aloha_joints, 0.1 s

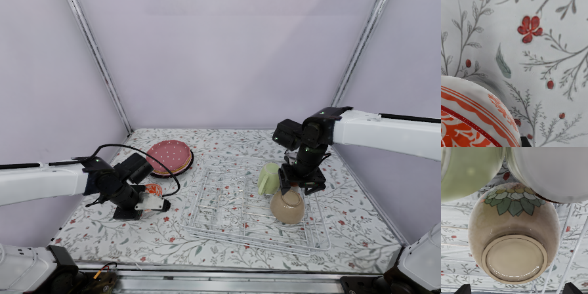R joints 40 96 79 -74 -1 40, 225 -211 132, -2 -1 -100, -1 -100 1, 70. L joints -35 76 41 -46 -6 56, 200 286 54, 20 1 -98, -98 1 -20, 4. Camera -93 8 579, 77 2 -64, 2 -100 -1
[-0.606, 1.335, 0.713, -0.797, -0.110, 0.986, 0.05, 0.693, 1.677, 1.372, -1.288, -0.011, 0.696, 0.75]

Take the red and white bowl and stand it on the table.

[-0.606, 1.335, 0.713, -0.797, -0.110, 0.986, 0.00, 0.692, 1.674, 1.367, -1.279, -0.011, 0.692, 0.74]
